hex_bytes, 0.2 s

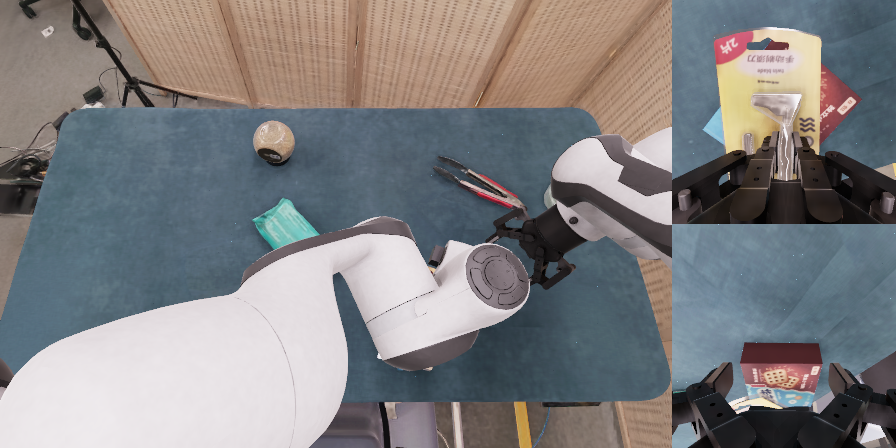R 324 705 189, -43 87 -25, 50 0 -86, 85. L 170 709 89, 1 100 0, 93 -1 -36, 11. Camera 837, 0 93 36, 100 0 0

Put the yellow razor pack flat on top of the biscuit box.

80080080080080080001080881A88B81080582EFFB
